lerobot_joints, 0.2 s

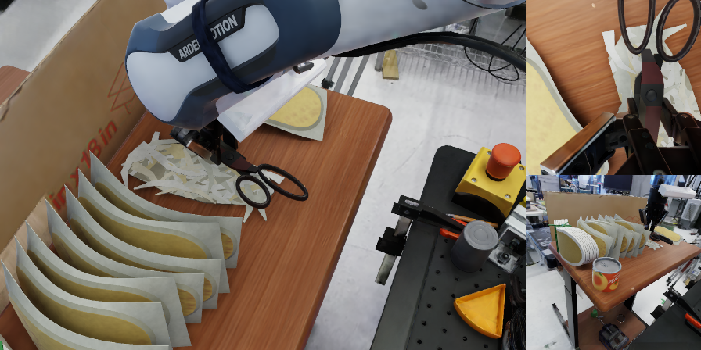R joints 30 37 -38 -112 31 138 -10, 607 -74 54, 0 -2 -100, 30 95 -2, 28. Camera 363 353 670, 23 -54 -81, -92 -40 0
{"j1.pos": 29.9, "j2.pos": 36.8, "j3.pos": -38.2, "j4.pos": -112.2, "j5.pos": 30.7, "j6.pos": 138.5, "j7.pos": -9.6, "grip.pos": 32}

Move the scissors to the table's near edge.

{"j1.pos": 36.2, "j2.pos": 29.4, "j3.pos": -44.2, "j4.pos": -120.6, "j5.pos": 30.0, "j6.pos": 138.8, "j7.pos": 1.6, "grip.pos": 0}
